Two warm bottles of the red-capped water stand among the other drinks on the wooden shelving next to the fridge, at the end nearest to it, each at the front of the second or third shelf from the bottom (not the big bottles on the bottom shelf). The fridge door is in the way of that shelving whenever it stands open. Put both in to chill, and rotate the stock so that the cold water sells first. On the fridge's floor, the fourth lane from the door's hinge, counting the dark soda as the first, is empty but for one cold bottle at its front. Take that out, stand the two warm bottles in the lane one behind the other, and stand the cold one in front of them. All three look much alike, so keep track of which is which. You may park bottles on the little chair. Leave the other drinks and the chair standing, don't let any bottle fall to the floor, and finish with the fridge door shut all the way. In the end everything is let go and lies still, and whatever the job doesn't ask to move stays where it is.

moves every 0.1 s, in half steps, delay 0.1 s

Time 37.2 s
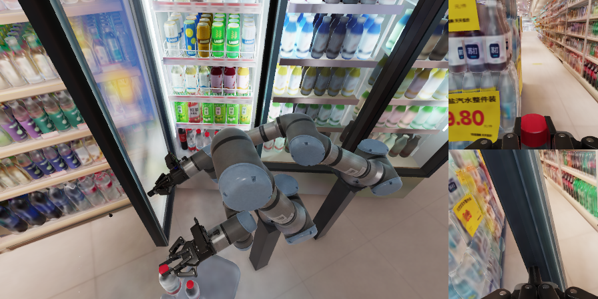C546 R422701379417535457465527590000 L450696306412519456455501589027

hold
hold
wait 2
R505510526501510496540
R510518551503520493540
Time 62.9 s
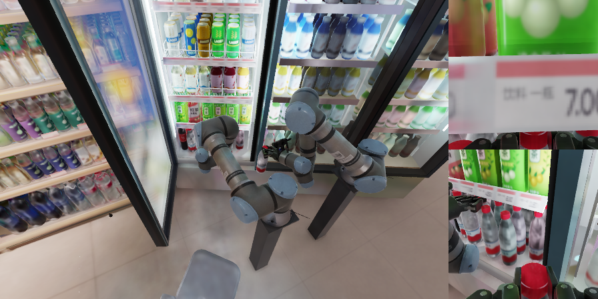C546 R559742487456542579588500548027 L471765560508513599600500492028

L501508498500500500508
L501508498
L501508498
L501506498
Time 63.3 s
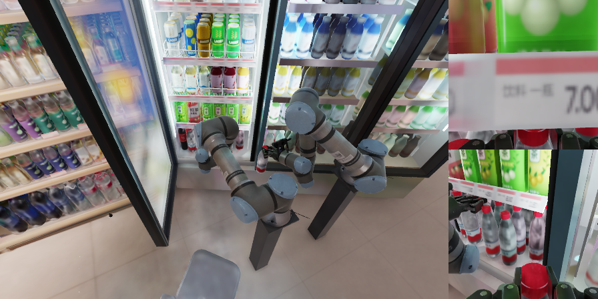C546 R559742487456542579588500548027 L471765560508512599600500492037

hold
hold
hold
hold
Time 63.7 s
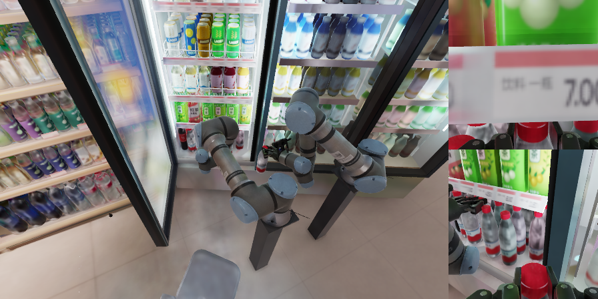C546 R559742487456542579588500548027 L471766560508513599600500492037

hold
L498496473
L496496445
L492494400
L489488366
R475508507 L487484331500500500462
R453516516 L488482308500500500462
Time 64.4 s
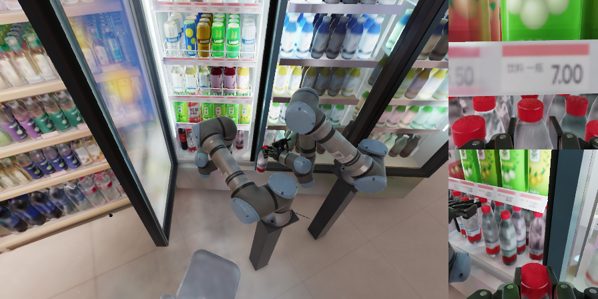C546 R559742487456542579588500548027 L471766552508513599600500492037

R406528529500504500490 L486478286500500500462
R367536542 L488476271
R333546547501508498490 L480478259492494493473
R310550549501510498490 L474480253484490485488
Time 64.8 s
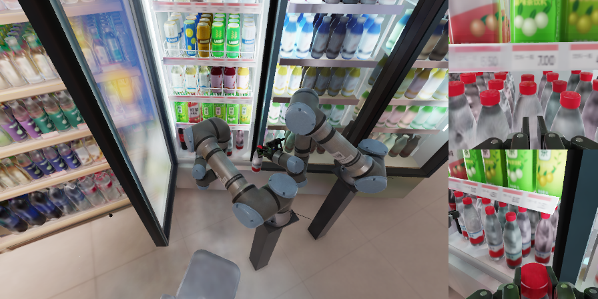C546 R550745490457542580588500547027 L469764524508513599600499492006

R297552546501514498490 L467484248472482472500
R290552541500516500490 L464484245464476460500
R285552537500518500490 L463486242460468450500
R285552533500520500490 L463488242456464442500
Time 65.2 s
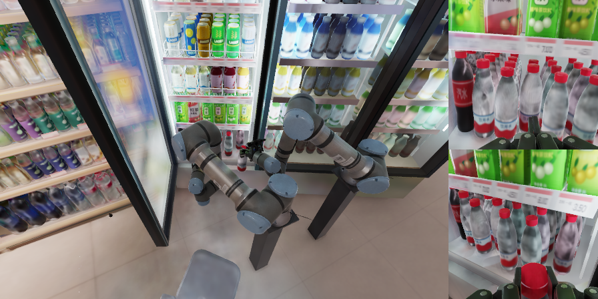C546 R526751496461542582590500543027 L465763494503523597599489499000

R282554534500522500490 L468488240459460436500
R284554534500522500490 L471488239460456432500
R285554543500524500490 L475488238467452431500
R290552552500524500490 L478488237472450429500
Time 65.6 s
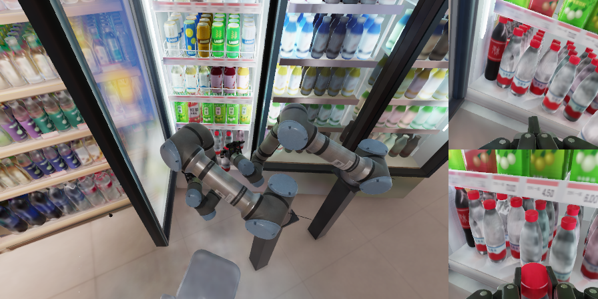C546 R499757501469542585594500534027 L460762463496540592592466519000

R313546580501522498490 L477488239479446427500
R337540607501522498490 L477488239484442427500
R387530627501516498490 L469486242490440423500
R432522643500512500490 L462486244494438422500
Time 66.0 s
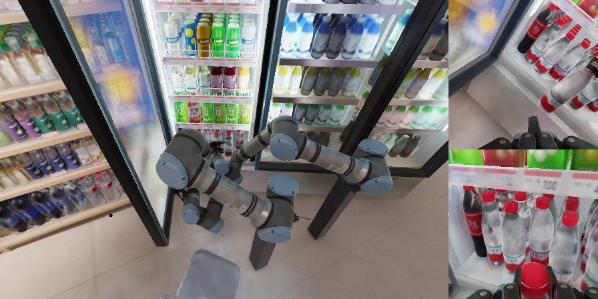C546 R475763509477542588597500526027 L456761431490552585571444543000

R469516649500506500490 L449486254500438420500
R491512652 L437484264505438418500
R502510636 L420480285507444417500
R506508621 L408474304509450418500
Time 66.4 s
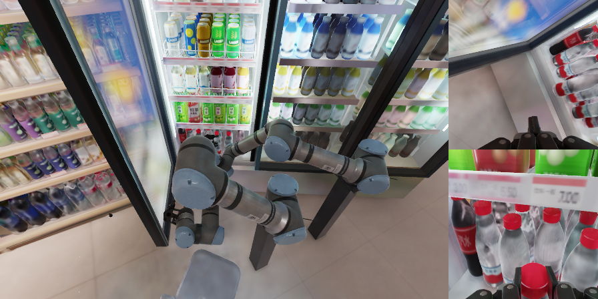C546 R469764525480542588598500522027 L451760405487557581541428557000

R507506595 L392468328510458416500
R506506576 L382462348511464414500
R506512561 L370456373510470411500
R504516549 L361450391510476409500
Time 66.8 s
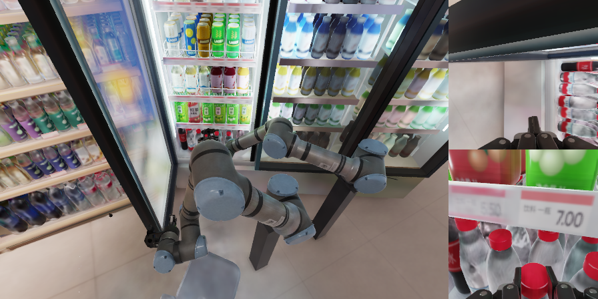C546 R470765539480542588598500522027 L437758380492558581497418558000

R505514532500500500523 L354442414509482407500
R503512519500500500523 L349440429511486403500
R503508510500500500523 L348432448511488401500
R503506503500502500523 L348426461510490399500
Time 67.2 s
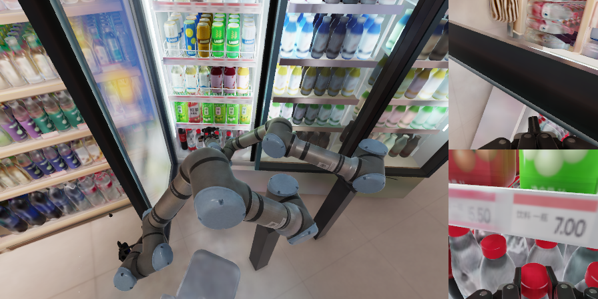C546 R470766544480542588597500522032 L419752369507555584461425553000

R500498472501502498514 L351416473512488399500
R499492444 L353410485512488399500
R496480397 L365398498512486399500
R491466361 L375390511513484397500
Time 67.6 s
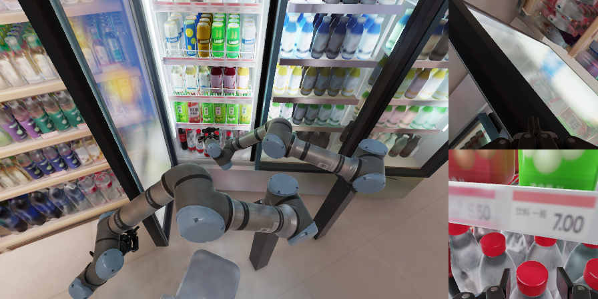C546 R470766541481542589598500521050 L400743364524544587430445546000

R490460358 L402370536511484397500
R491462367 L425354558509486396500
R494472403 L472344581507494408500
R495480438 L512338600507502419500
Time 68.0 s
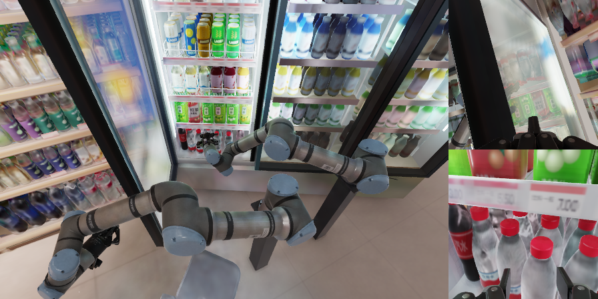C546 R469763526481542589598499521050 L387728367533527590411478539000

R497486464 L542360588506506442500
R498492482 L557384572507508460500
R498494488 L548420547505506476500
R499494493 L534446529503504488500
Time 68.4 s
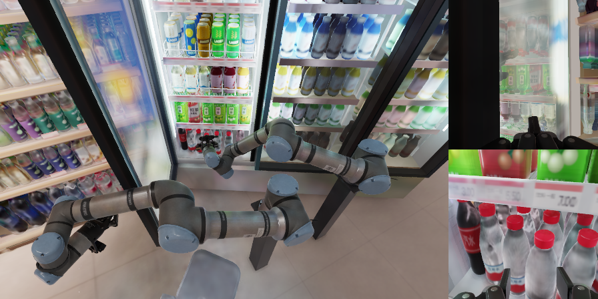C546 R469761520481542589598499521050 L390712378540514590409502540000

R500494496 L520470514502502494500
R499496497 L510482508
L505488504
L503492503
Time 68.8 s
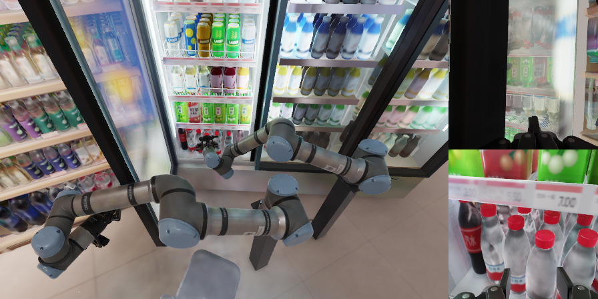C546 R469761519481542589598499521050 L393707380542511590409505541000

L502494501
hold
hold
hold
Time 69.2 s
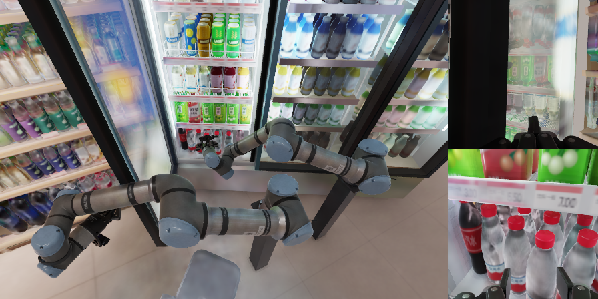C546 R469761519481542589598499521050 L393706381542511590409505542000

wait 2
R525510491496500494500 L509496499
R551518479492500488500 L518490498503498499500
R600532460485500479500 L526484500
R639538443478500470500 L531478497504496500500
R675546428474500464500 L533476498
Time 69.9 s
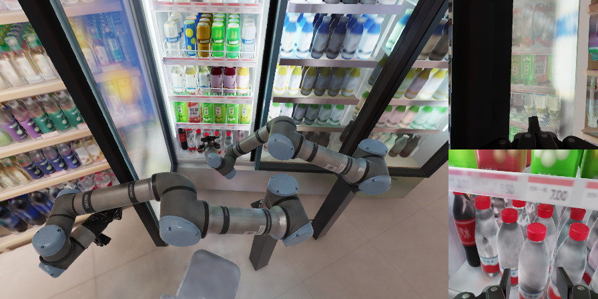C546 R474763517483546587598496522050 L395705381542510590409505541000

R699548418471500458500 L536476497504494501500
R713548415469502458500 L538474498504494501500
R720548413469502458500 L540474497503494503500
R725546415469502460500 L546468497503492503500
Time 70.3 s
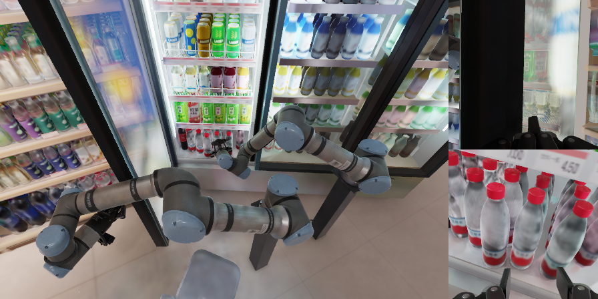C546 R496769508491557581596482523050 L399702380540509591408504540000

R729544417469504460500 L552466499504492506500
R731542422471504460500 L569456500503488508500
R733538427471506460500 L581448502504486512500
R737536435471506460500 L602438504502484518500
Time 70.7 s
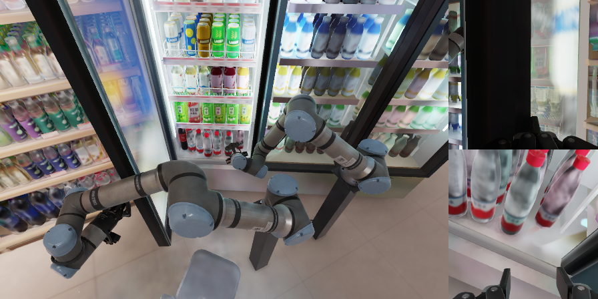C546 R523774498503568573592469525050 L405698380536509593407502536000

R738532442472508461500 L617428508499482523500
R741528452473508459500 L635422513496480531500
R742526461476510458500 L646418517493480538500
R745522468478510457500 L655416523490482546500
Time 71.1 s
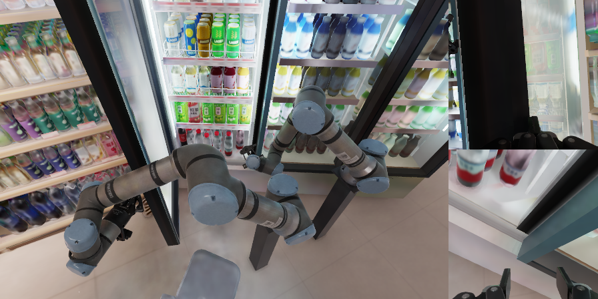C546 R551778491517574565586457527050 L419689381529512595405493529000

R745520475478510457500 L659418529488486551500
R739516479480510458500 L661420534486488557500
R733512483482512458500 L663424539484492561500
R699508487484510464500 L663428545480494565500
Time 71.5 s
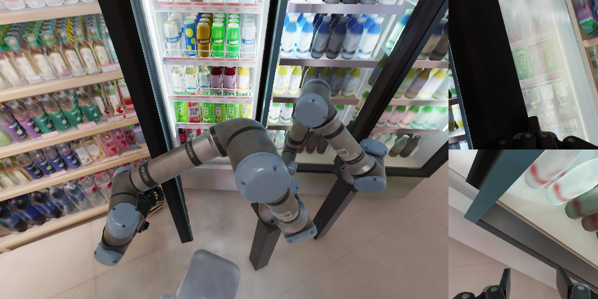C546 R581781488533575557579445527050 L437679384519521596407474524000

R665504490487510469500 L662432552480496567500
R613502493491506479500 L661436560478500571500
R569500495494504487500 L661440566476504572500
R538498498497502492500 L659448572475510574500
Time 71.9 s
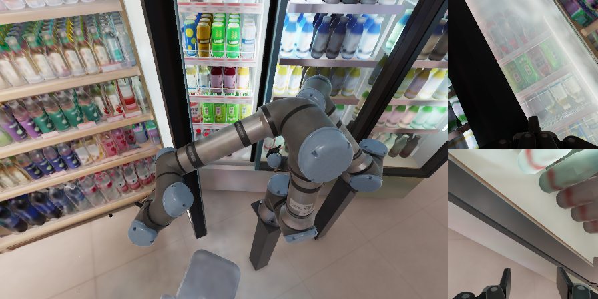C546 R601782487545573551572436528050 L457670390509533594417451526000

R520498499 L658456578473514573500
R511498500 L658464584474522571500
R506500500 L656472590475526568500
L653480597479532565500
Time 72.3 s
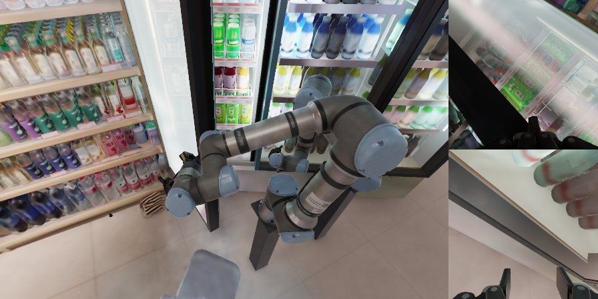C546 R604782487547573550571435528050 L474664399503544590434433535000

L651486603482538562500
L646490610488544558500
L644494615493550555500
L639496620500556548500
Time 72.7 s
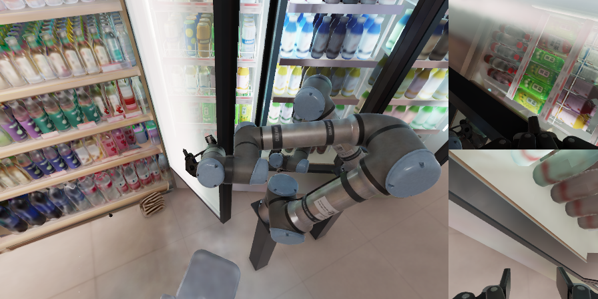C546 R605782487547572550570435528050 L494661413503553585464422551000

L635498625505560543500
L631498632510564534500
L626498636512568529500
L621498641515568523500
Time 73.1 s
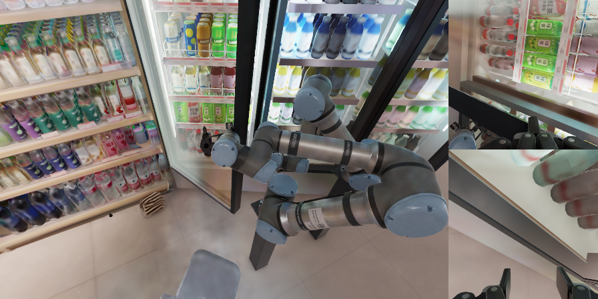C546 R605782487547572550570435528050 L510661428514554583492417555000

L616498645516568519500
L611496650517564517500
L606498654516560513500
L598496660519554512500
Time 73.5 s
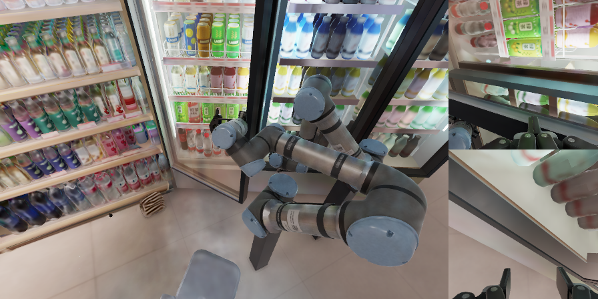C546 R605782487547572550570435528050 L524660446532551580515414549000

L595496663520548510500
L587498666520540508500
L580498667521534506500
L571498662522526504500
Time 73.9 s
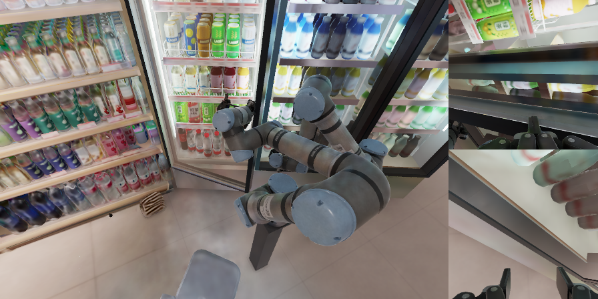C546 R605782487547572550570435528050 L535659465546546576528412537000

L562496658523522503500
L552498646523516501500
L543498635522512498500
L534498621520508497500
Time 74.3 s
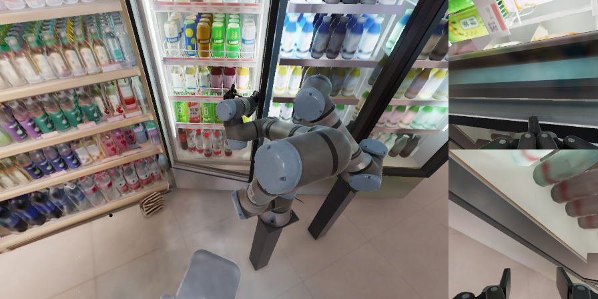C546 R605782487547572550570435528050 L542659484553540575533409526000

L528498608518506498500
L522500591516504498500
L516500578513502499500
L512500563512502498500
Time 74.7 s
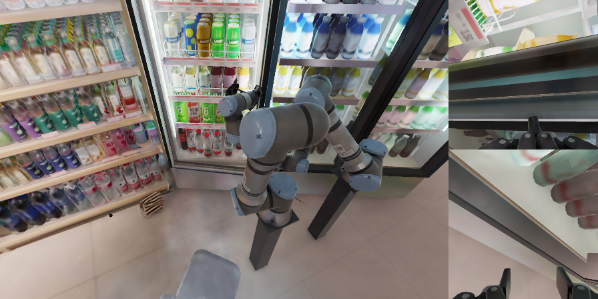C546 R605782487547573550570435528050 L546658497555534576533407517000

L508502550510502497500
L506502535507500499500
L504502523
L501502513
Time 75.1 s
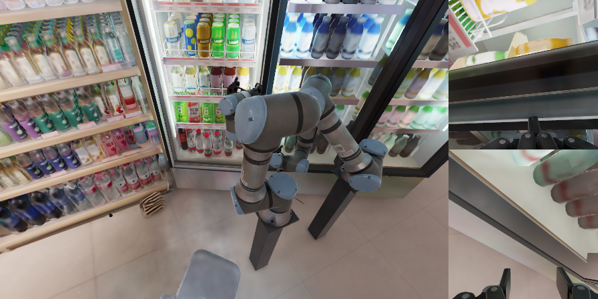C546 R605782487547573550570435528050 L547658503556530577532406513000

L501502509
L500502504
hold
hold
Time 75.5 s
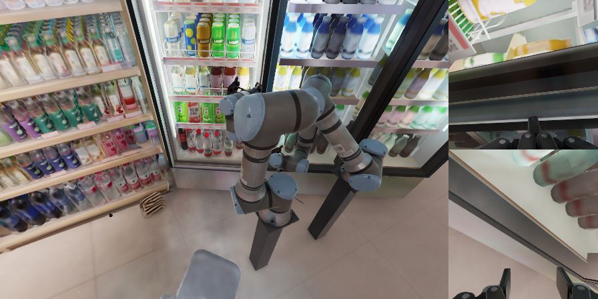C546 R605782487547573550570435528050 L547658505556529578532406512000

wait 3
L499500502
L500500504
L501498509
L500500511
L501500509
L500500506
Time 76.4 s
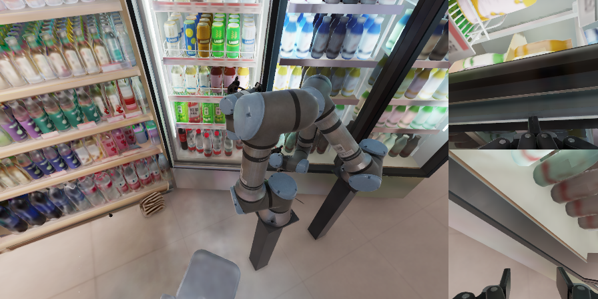C546 R605782487547573550570435528050 L547658506556529578532406512000

hold
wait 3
L493500474
L489500446
L477500407500500500540
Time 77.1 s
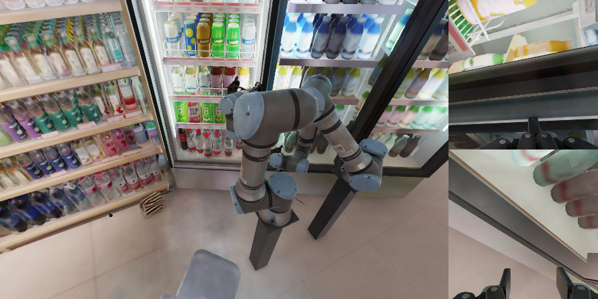C546 R605782487547573550570435528050 L547658506556529578532406512000

L466500375500500500540
L464500374500500500540
L465500378500500500540
L475500412500500500540
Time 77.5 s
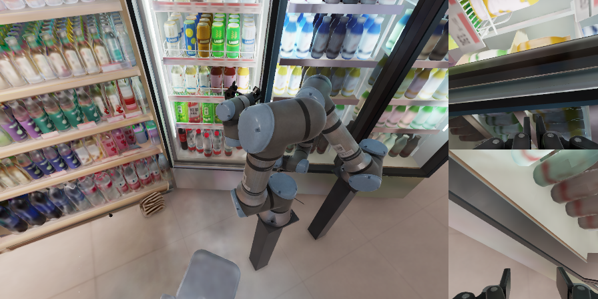C546 R605782487547573550570435528050 L544658493556529578532406512017

L484500442500500500524
L492502467500500500510
L497502481500500500509
L500502489
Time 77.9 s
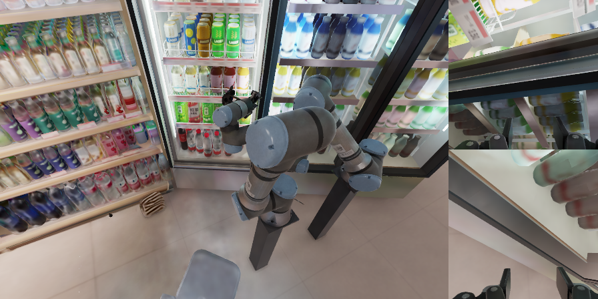C546 R605782487547573550570435528050 L541658485556529578532406512045

L500502494
hold
hold
hold
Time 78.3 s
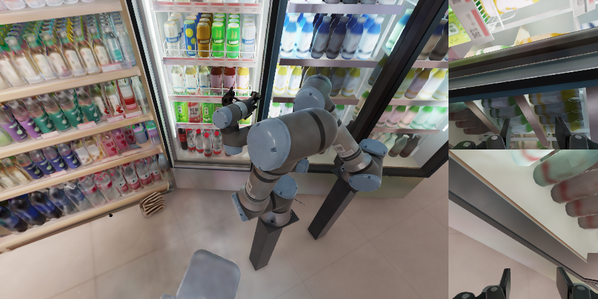C546 R605782487547573550570435528050 L541658484556529578532406512049

hold
hold
hold
hold
